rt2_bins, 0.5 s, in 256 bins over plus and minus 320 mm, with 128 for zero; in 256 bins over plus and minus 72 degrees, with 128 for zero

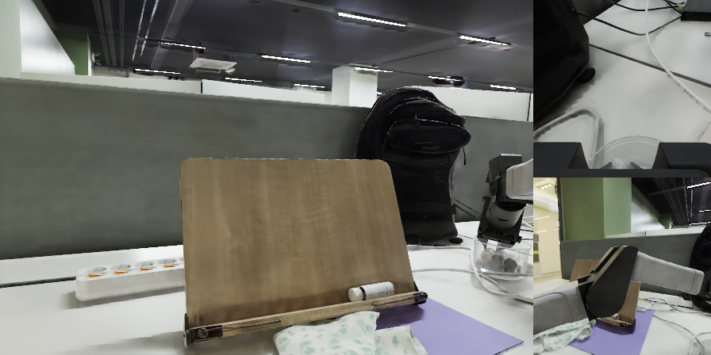R 513 -498 50, 53 -67 -52, -82 -55 -13, 20. Camera -9 322 281, 91 -41 -10, -40 -91 3

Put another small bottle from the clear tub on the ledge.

0 128 128 128 128 128 128 214
